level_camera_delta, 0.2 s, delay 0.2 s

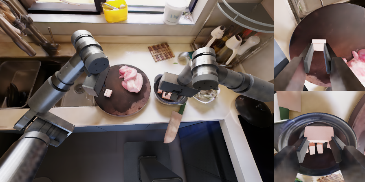R 198 548 219, 0 100 1, -97 0 26, 31. L -146 536 250, -5 100 2, 24 0 97, 17. Camera 654, 5 92 40, 100 -5 0

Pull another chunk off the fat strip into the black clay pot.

R501525499500499500499 L500500500500500500499
